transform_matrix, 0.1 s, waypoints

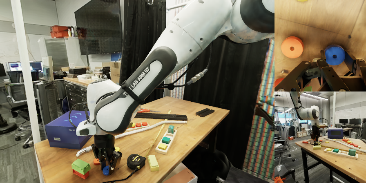R 516 272 16, 0 0 -100, -97 -24 0, 36. Camera 115 474 432, 71 -66 -25, -68 -73 -3
matrix: 0.237 -0.972 0.003 0.516 -0.972 -0.237 -0.001 0.272 0.001 -0.003 -1.000 0.016; gripper: 0.036

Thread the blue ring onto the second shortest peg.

matrix: 0.128 -0.992 0.001 0.527 -0.992 -0.128 -0.001 0.240 0.001 -0.001 -1.000 0.067; gripper: 0.001
